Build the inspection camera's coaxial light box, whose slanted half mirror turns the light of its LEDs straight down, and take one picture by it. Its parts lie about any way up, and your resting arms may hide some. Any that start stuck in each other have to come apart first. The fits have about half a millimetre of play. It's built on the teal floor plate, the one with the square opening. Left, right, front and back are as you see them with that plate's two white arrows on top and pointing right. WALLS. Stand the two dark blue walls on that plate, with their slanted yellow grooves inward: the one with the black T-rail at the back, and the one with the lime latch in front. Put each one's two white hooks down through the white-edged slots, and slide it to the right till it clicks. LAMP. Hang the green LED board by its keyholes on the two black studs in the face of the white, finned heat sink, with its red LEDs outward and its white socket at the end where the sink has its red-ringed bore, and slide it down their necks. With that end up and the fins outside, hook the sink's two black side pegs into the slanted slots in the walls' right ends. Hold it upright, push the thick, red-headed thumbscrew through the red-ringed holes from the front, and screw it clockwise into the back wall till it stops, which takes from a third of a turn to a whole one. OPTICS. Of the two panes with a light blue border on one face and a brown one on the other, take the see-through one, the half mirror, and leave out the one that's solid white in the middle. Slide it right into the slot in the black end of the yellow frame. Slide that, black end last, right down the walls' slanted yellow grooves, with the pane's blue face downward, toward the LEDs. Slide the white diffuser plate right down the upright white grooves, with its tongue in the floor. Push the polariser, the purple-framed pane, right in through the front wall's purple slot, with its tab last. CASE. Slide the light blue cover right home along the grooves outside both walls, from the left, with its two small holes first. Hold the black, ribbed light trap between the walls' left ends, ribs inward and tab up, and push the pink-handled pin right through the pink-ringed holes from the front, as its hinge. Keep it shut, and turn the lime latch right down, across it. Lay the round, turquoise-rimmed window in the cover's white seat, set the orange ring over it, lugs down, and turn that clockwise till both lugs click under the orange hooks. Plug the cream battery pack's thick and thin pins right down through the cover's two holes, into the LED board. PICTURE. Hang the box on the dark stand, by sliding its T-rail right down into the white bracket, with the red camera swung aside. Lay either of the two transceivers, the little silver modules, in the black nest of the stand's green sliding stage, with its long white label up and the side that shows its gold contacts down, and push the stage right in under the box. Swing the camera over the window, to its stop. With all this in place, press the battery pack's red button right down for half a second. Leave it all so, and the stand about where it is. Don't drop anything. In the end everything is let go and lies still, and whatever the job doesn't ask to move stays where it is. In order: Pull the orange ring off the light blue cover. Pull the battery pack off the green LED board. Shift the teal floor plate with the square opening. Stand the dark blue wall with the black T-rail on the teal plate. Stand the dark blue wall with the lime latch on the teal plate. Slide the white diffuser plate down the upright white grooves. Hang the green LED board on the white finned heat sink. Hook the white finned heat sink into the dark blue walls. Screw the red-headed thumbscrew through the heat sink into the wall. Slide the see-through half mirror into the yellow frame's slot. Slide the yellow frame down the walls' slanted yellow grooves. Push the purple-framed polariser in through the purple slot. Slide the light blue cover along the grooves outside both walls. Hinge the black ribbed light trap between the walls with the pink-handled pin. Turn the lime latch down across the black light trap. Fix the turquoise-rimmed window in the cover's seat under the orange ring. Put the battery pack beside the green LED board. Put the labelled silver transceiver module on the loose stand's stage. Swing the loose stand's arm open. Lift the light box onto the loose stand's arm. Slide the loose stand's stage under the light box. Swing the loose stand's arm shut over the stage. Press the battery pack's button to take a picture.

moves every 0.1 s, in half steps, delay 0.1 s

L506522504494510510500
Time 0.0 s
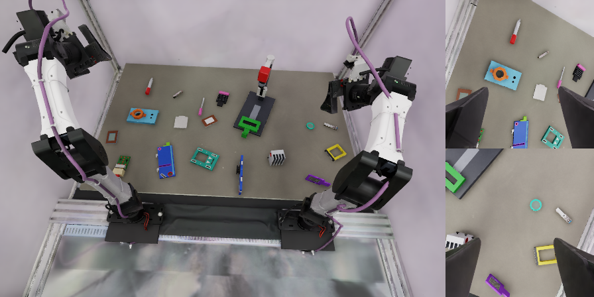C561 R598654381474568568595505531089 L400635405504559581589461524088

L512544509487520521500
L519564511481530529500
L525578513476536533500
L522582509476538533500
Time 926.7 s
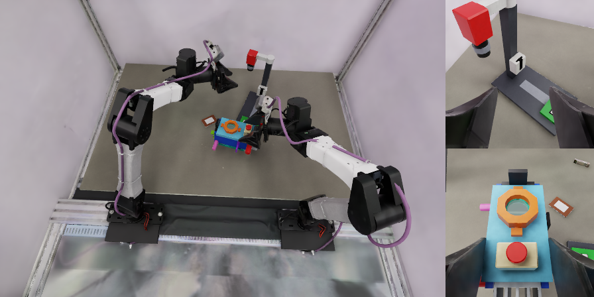C561 R519671363407526527528501596074 L515666421596509527528495404065

R502510500 L500492500
R502510502 L498494500
R502510502 L500494500
R502510500 L498494500
R502508500 L498494500
R502506500 L500494500
R502504500 L500496500
L500496500
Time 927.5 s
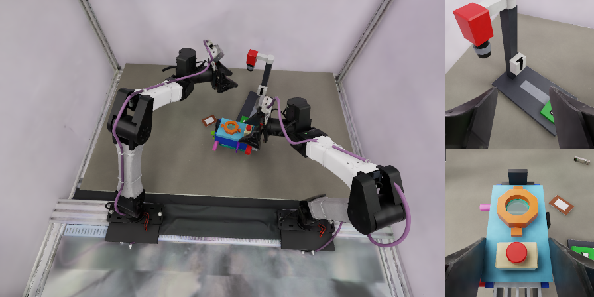C561 R520672363408527527529501596074 L515665421596509527528495404065

L500496500
L500496500
L500496500
L500496500
R515500525498502500490 L498496500
R530500551498504500490 L498496500
R543496572498506500490 L500496500
R535480562
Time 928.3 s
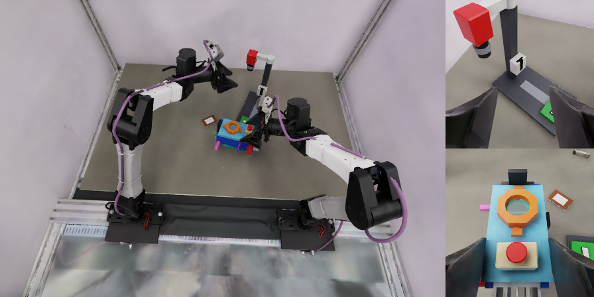C561 R524677368409530530533505594074 L515665421596509527528495404065

R529460561508498504490
R527454557508492506490
R533460565504492508490 L500496500
R526470549502492506490
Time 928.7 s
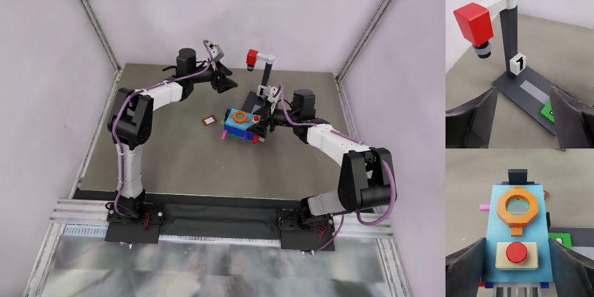C561 R531674382411529536537501593074 L515665421596509527528495404065

R530474547500494504490 L480486501496490502500
R528472545498492506490 L460476504492482504500
R533466557498492506490 L442468505488474507500
R524468543498492508490 L448470498488478507500
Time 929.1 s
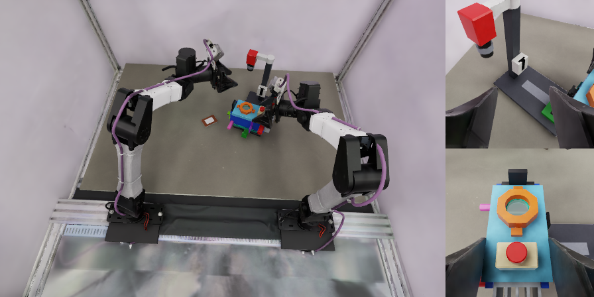C561 R536674390412529537539501592074 L514663422594510531532495405065

R530472545498494506490 L456486498488482505500
R530472543496492506490 L470512499488488505500
R533470555496492508490 L480536499484494507500
R526470539496492508490 L484542497482496507500
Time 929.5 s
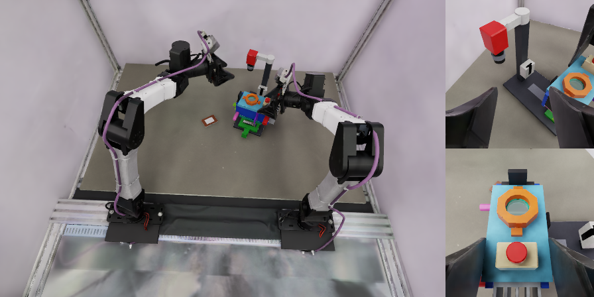C561 R542674401413530539541500591074 L510656422592509537537497407065

R521472527498494508490 L508550494490508502500
R510474510496490508490 L530554493498516498500
R504472510494488510490 L546552492504524496500
R498470504496488510490 L544548494504522496500
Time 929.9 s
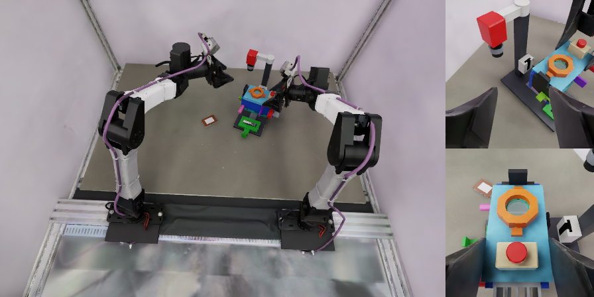C561 R546675407414530541543500590074 L511660422593510535536495407065

R504472506496490510490 L534538494504518498500
R506470506496490510490 L528512493506514496500
R504468508496490510490 L524492493510512496500
R504470508496490510490 L524492493508510496500
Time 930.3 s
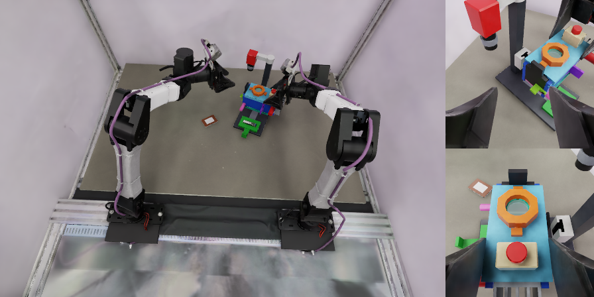C561 R548675411414530542544500590074 L512665422594511531532494406065

R502472502496490510490 L522496495506508496500
R498472498496488510490 L520498495506508498500
R496472498496488510490 L514504497
R496470498496488510490 L504508502
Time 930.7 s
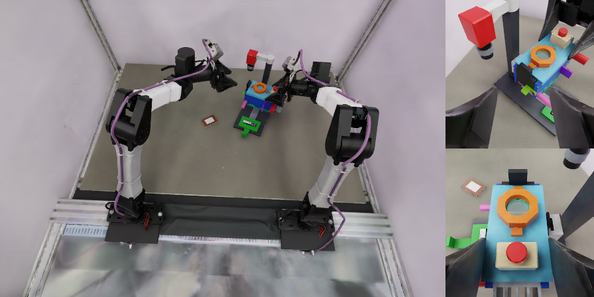C561 R550676414415531542544500590074 L515664421596508528528496404065

R498470498496488510490 L498504502
R498468498498490510490 L496502502
R500468496498490510490 L496498502
R500468494500492508490 L496498502
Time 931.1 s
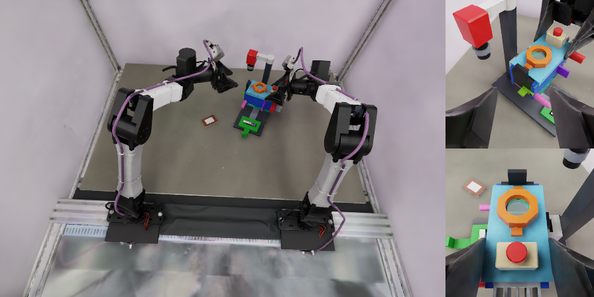C561 R550677415414530540543502590074 L515665421596509527528496404065

R500466494500492508490 L496498502
R500466494502492508490 L498498502
R500466494500492508490
R498468492502492508490
